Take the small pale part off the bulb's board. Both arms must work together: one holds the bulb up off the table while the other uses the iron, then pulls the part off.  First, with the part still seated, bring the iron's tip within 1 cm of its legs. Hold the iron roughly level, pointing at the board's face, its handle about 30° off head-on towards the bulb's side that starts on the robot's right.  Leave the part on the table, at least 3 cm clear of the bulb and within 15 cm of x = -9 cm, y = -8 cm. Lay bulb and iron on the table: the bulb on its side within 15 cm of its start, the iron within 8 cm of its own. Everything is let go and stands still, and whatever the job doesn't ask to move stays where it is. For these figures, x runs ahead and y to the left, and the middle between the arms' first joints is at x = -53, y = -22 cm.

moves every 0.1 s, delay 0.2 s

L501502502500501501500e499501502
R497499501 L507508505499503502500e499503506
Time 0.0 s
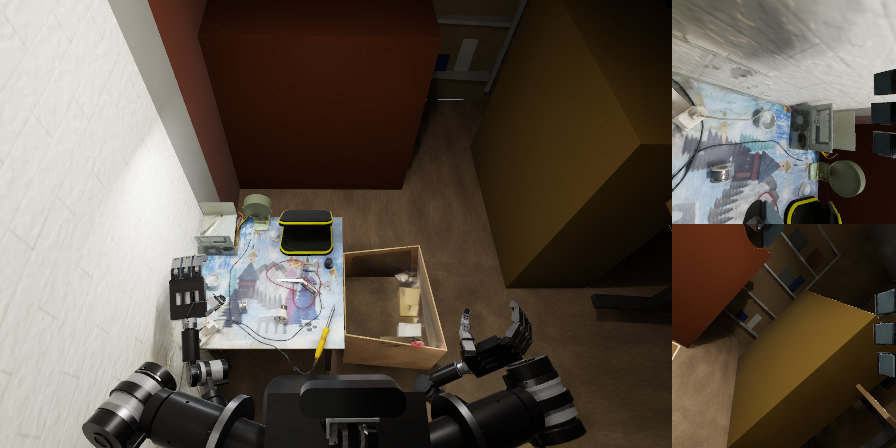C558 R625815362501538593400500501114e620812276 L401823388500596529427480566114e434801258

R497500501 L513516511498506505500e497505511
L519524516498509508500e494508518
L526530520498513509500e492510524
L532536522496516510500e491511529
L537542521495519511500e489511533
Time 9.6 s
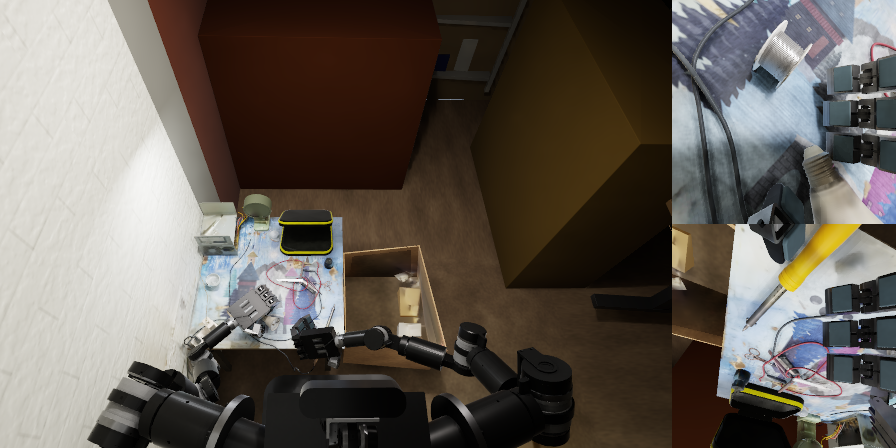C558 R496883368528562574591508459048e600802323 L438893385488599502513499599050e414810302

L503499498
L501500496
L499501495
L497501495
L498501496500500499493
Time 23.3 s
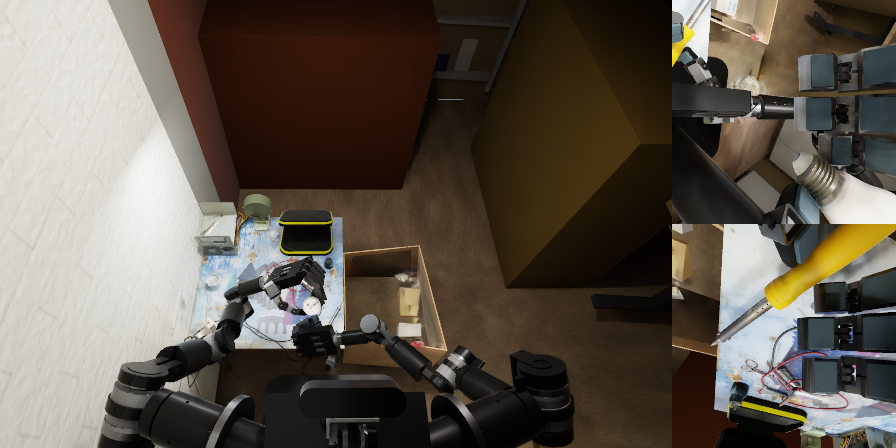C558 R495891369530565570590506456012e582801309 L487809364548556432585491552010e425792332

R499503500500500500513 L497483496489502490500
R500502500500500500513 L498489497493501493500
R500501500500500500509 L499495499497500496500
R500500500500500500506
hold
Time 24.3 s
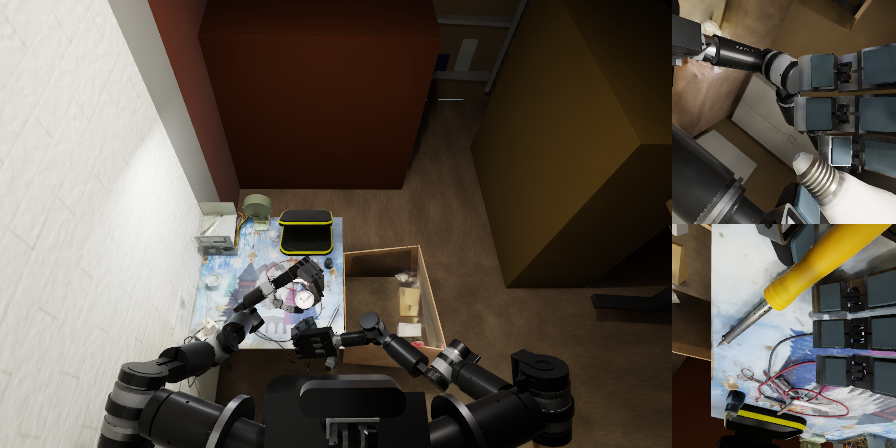C558 R495893369530565570590506456030e580799312 L486800362553533422585487552010e426792332

hold
R500498500500500500506
R500497500500500500506
R500486500500500500509
R500476500500500500509
R501464495503496501505
R503454489504493501500
R504448482507488502500
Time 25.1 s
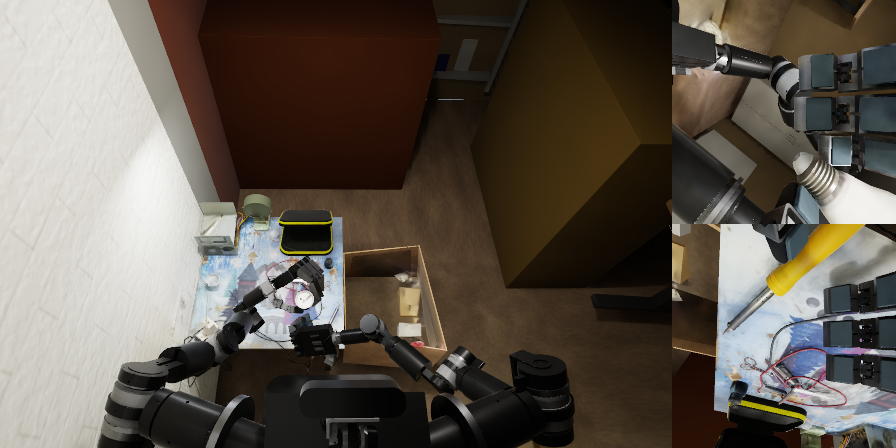C558 R494882368528565570590507457048e585803307 L486800362553533422585487552010e426792332

R504445478509485503500
R502443477510483503507
R500442479511482503507
R499441481511482503500e518501514
R499439483511482503500e514498521
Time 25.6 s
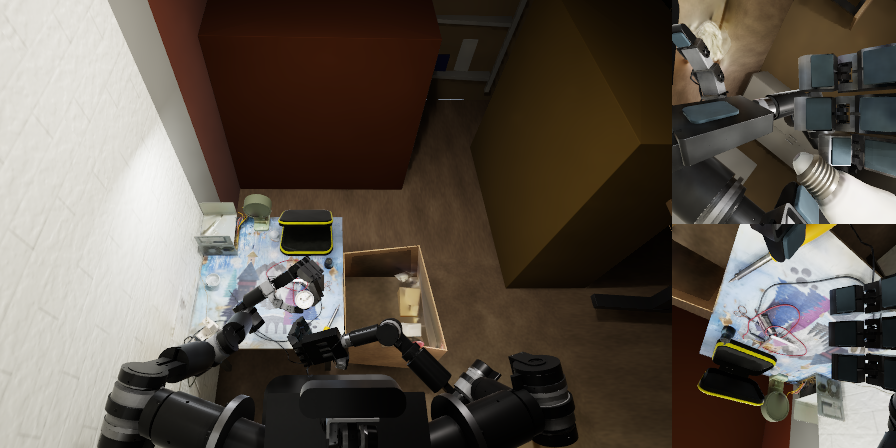C558 R495851358503553584597517486055e597808303 L486800362553533422585487552010e426792332

R498439487512481503507
R497439488512481503507
R496437491513481502500
R495435494515480502500
R493435498515479502506
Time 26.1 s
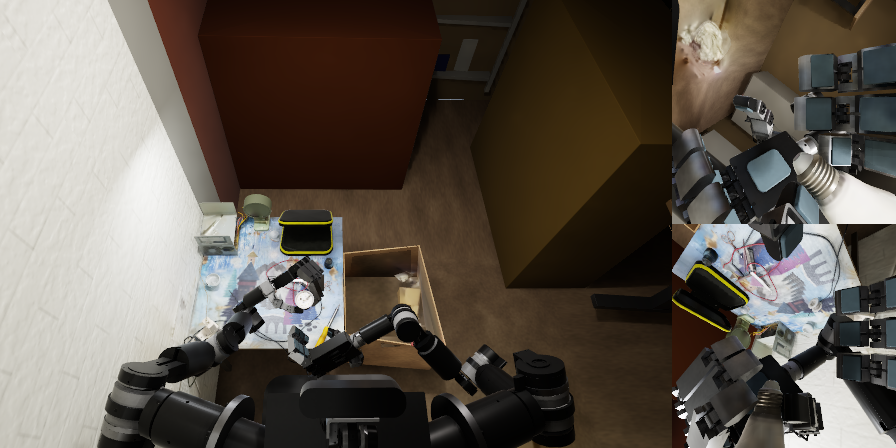C558 R493818349468533589594521526061e600804316 L486800362553533422585487552010e426792332

R492435502515478502506
R490438509517477501500
R488442514519476500500
R486460523519475500500
R484477531518475499500
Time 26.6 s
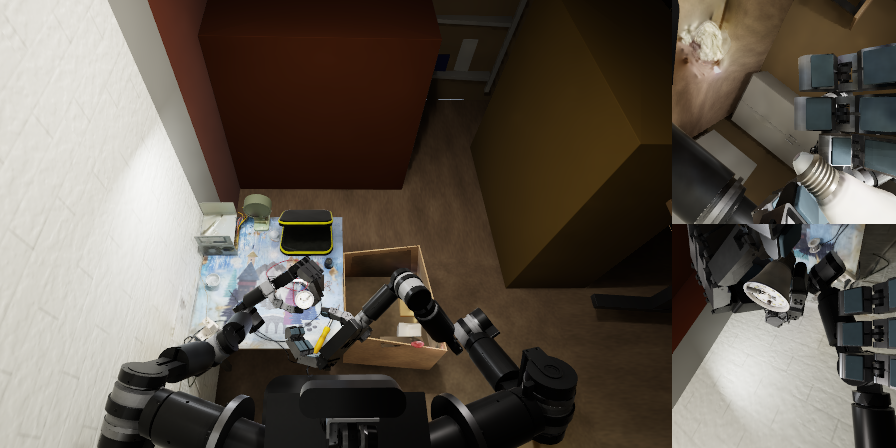C558 R489784352432505573573508567067e590786338 L486800362553533422585487552010e426792332

R488492527512484498500
R491499519508491498500e479478503
R496502509504495499500e485492497
hold
hold
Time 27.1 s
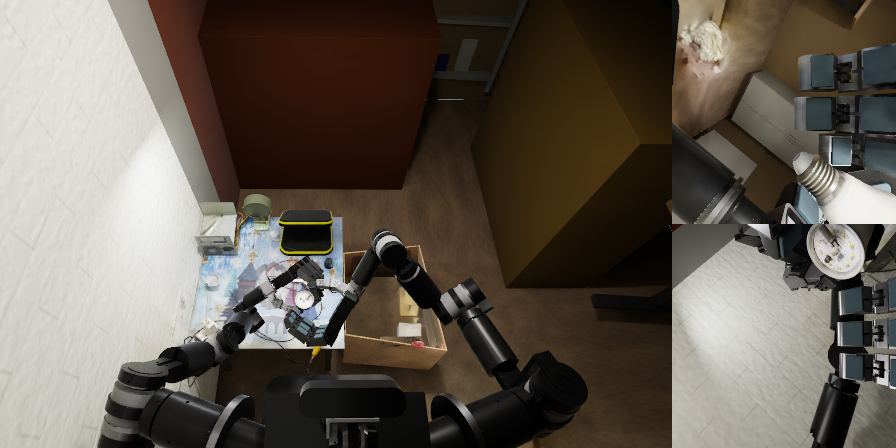C558 R483779363414493551551491585067e581768349 L486800362553533422585487552010e426792332

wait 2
R501501500500500499500
R501503499501501499500
R502506498502501498500
R504509497503501497500e492509489
R503507498e489509488
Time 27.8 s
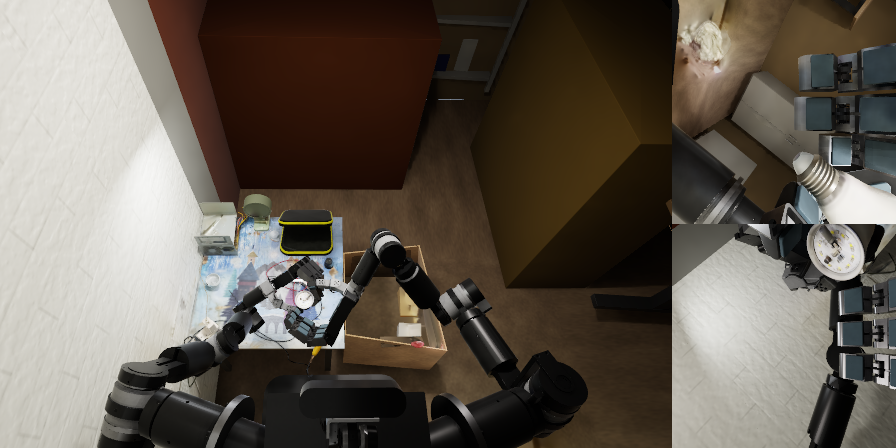C558 R483780363414493551551489585067e580769348 L486800362553533422585487552010e426792332

R501505498
R501502499
hold
hold
hold
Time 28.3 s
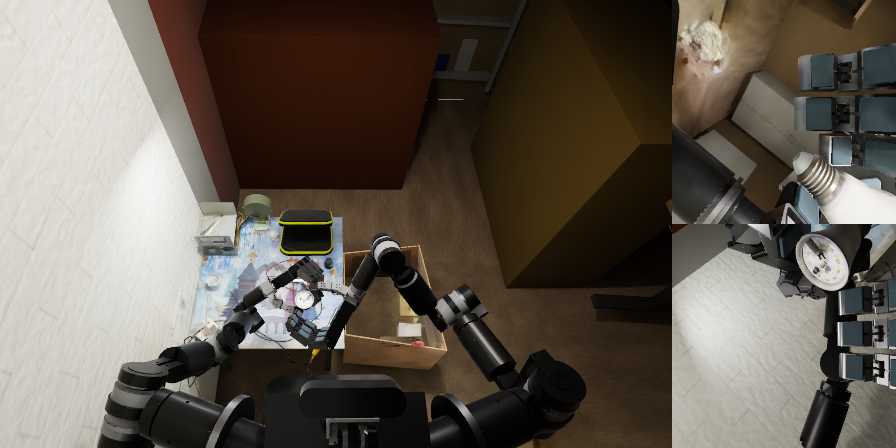C558 R484782362414494552552487584067e578771346 L486800362553533422585487552010e426792332

R500503499502500499496
R500505498
R500504499
R500504499e492504492
R500503500e490504491
R500502499
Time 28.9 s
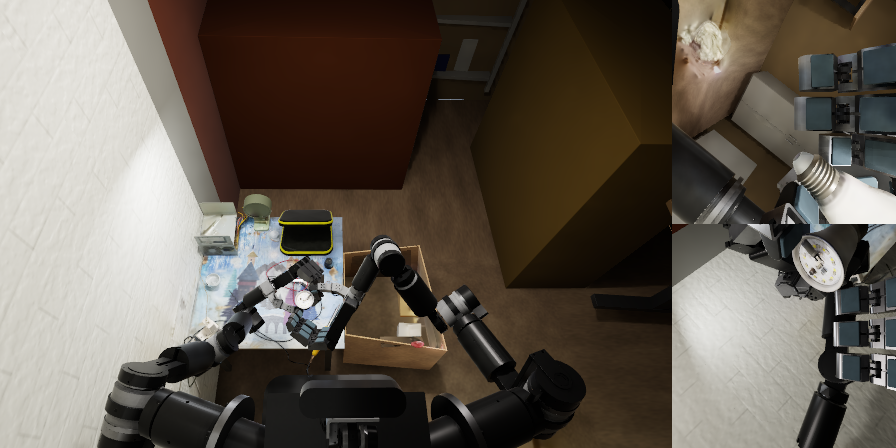C558 R484784362415493551552485584062e577772345 L486800362553533422585487552010e426792332

hold
hold
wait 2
R500501500500500500494
R499501500500500500494
R499500500500500500496
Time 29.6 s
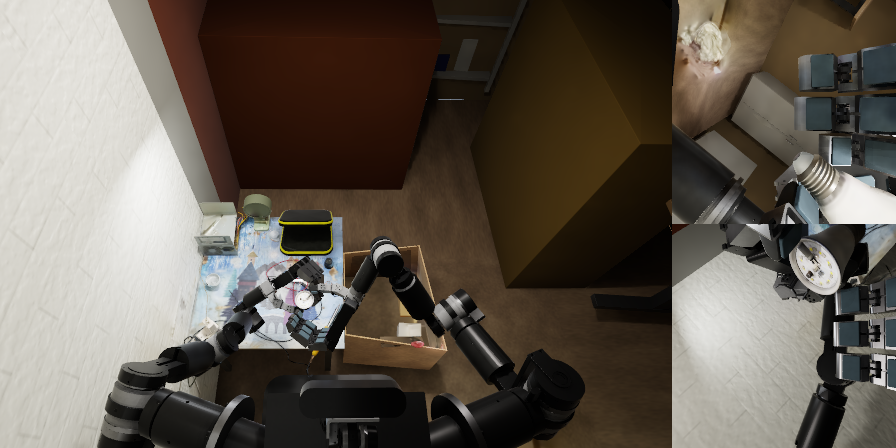C558 R484785362415494552552485584055e575773343 L486800362553533422585487552010e426792332

R500499501500500500495
Re493499495
R499500501e492500494
R499501500500500500493
R500500501500500500493
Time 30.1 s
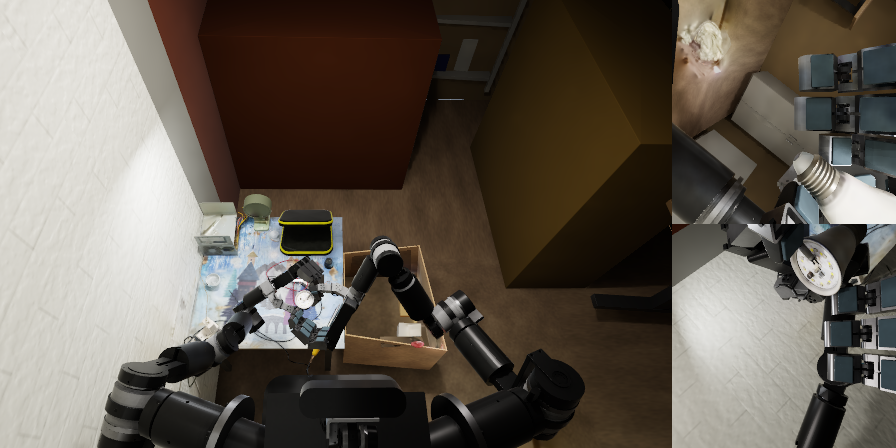C558 R484785362415494552552485584050e574773342 L486800362553533422585487552010e426792332

hold
hold
hold
hold
R500500500502500498500
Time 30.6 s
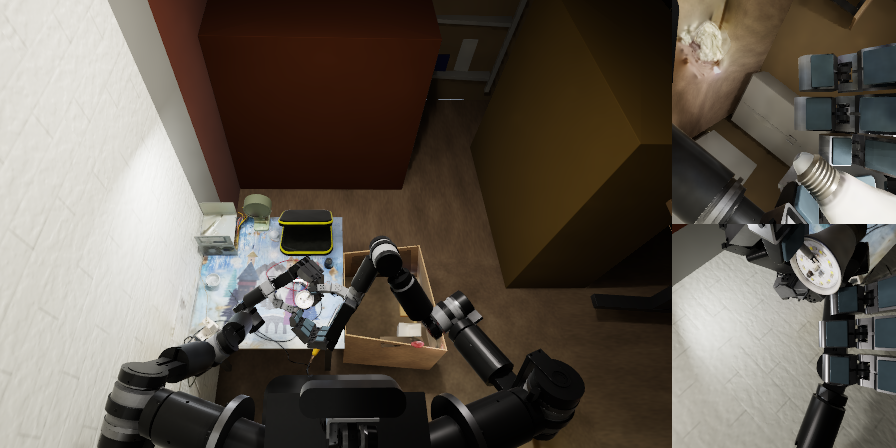C558 R484785362414494551552485584043e574773341 L486800362553533422585487552010e426792332

R500499500503500497500
R500499500503500497500
R500499500504500497500
R500499500505500497500
R500499499505500496500
